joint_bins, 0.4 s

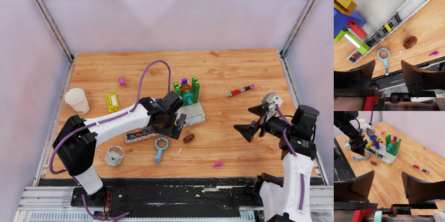R joints -22 41 33 -25 -68 -32, 230 -239 216, 64 74 -21, 76 -65 1, 85. L joints -50 96 70 -45 -8 -28, 230 42 97, 31 -17 -93, -35 -93 5, 81. Camera -179 3 955, 51 4 -86, 1 -100 -4

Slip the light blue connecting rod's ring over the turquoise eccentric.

128 127 126 130 127 129 255 125 126 107 146 121 116 245
